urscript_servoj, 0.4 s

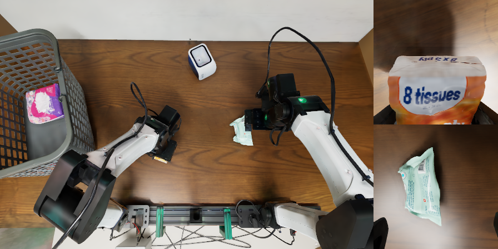R joints 5 86 63 -55 1 5, 300 -222 136, 22 1 -98, 2 -100 0, 91. L joints -30 96 51 -46 4 -11, 216 112 39, -6 -4 -100, -33 -94 6, 52. Camera 63 34 789, 33 -1 -94, 0 -100 1
servoj([0.0854, 1.4929, 1.0968, -0.9550, 0.0101, 0.0959]) # right
rq_move(18) # right
servoj([-0.5268, 1.6727, 0.8841, -0.8107, 0.0780, -0.1880]) # left
rq_move(120) # left

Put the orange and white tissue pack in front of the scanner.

rq_move(15) # right
servoj([-0.5261, 1.7005, 0.8456, -0.7467, 0.0882, -0.1963]) # left
rq_move(130) # left
